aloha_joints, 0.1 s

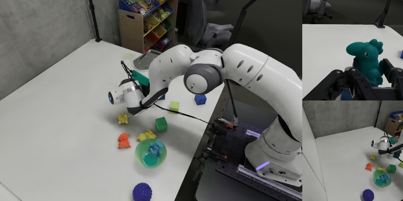R joints -4 76 9 -63 -67 84 -44, 596 -222 102, -39 -87 -31, -92 36 15, 43. Camera 257 523 892, 32 -58 -75, -88 -47 0
[-0.073, 1.323, 0.149, -1.099, -1.172, 1.472, -0.760, 0.49]

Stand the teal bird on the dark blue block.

[-0.033, 1.410, 0.124, -0.986, -1.177, 1.419, -0.779, 0.04]
